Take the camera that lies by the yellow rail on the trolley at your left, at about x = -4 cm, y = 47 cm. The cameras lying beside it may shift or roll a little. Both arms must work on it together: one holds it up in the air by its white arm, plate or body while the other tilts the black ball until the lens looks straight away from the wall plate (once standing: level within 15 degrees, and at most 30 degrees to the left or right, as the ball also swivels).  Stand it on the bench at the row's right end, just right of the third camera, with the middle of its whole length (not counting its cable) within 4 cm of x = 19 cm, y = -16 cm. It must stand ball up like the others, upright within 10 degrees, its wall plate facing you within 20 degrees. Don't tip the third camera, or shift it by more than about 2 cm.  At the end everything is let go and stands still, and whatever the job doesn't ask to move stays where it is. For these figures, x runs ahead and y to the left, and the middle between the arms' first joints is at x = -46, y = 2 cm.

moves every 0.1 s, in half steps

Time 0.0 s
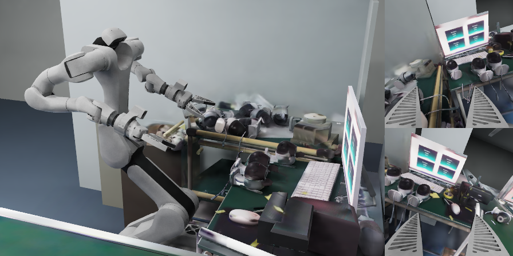C519 R478652617588534467478468408119e333617696 L522652737587535465455526415119e408591837

L503502507500502504460
L508502516499504509460
L514506531499506520460
L515508541499510526471e439490484
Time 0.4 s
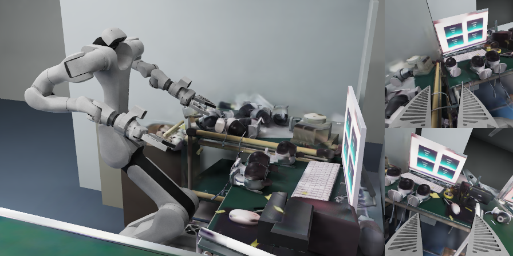C519 R478652617588534467478468408119e333617696 L524652741581543460449521417058e405587837

L520510552499512530479e449506485
L530506563498510535500
L540510579499514543500
L544512584499522549500e606476527
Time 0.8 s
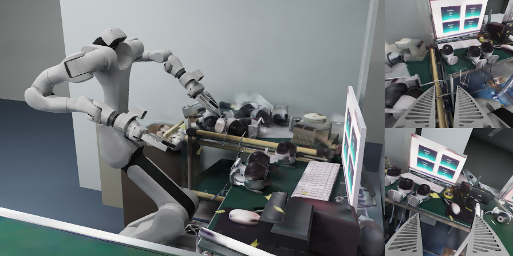C519 R478652617588534467478468408119e333617696 L529654752565560453438506421044e404585837

L547512585499522549500e632468521
L546510579499518548500
L542518561499516543500
L540528549499516539500
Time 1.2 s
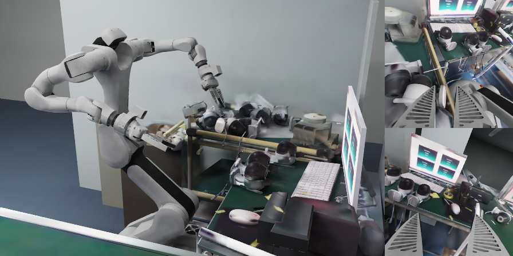C519 R478652617588534467478468408119e333617696 L538657769532577444429480432044e432575839

L529534521499512526500e603482479
L523536500501506515500e570502480
L518512491
L512498498
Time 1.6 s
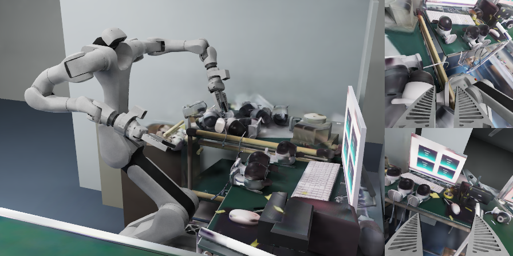C519 R478652617588534467478468408119e333617696 L542662770522579443429473435044e446573836

hold
hold
hold
L501516491
L501532480501498504500
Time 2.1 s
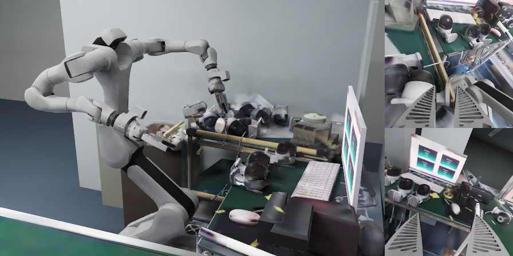C519 R478652617588534467478468408119e333617696 L542664770521580444429473435044e446573836

L508536469
L513538467
L512530474
L509520479
